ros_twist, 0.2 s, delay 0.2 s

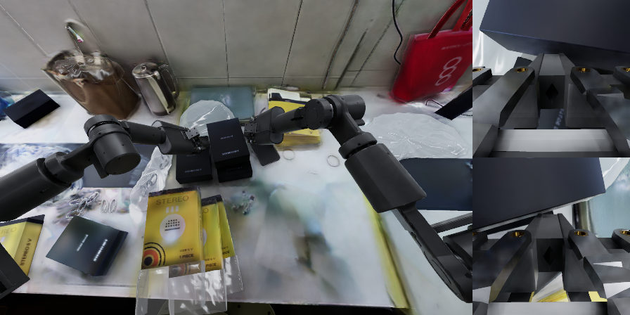R 690 -113 96, 47 36 -81, 88 -5 48, 0. L 648 42 88, 45 -38 -81, -83 -51 -22, 0. Camera 288 -99 635, 49 4 -87, 4 -100 -3

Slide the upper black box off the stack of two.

right_twist: {linear: {x: -0.040, y: -0.043, z: 0.002}, angular: {x: 0.00, y: 0.00, z: 0.00}}
right_gripper: {position: 0.000}
left_twist: {linear: {x: -0.040, y: -0.042, z: -0.003}, angular: {x: 0.01, y: 0.00, z: 0.00}}
left_gripper: {position: 0.000}
